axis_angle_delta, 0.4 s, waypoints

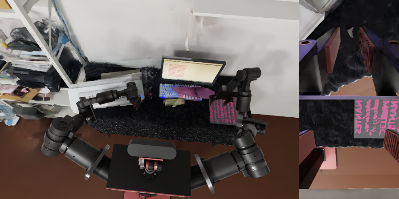R 446 -431 213, 2 1 -100, 0 -100 -1, 86. L 448 145 48, 7 -3 -100, -49 -87 -1, 25. Camera -160 6 1352, 46 3 -89, 9 -100 2

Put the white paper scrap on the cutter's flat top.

left position: 0.1 -0.2 -3.3; rotation: 0.07 0.74 -0.67 0.8; gripper: 2.6
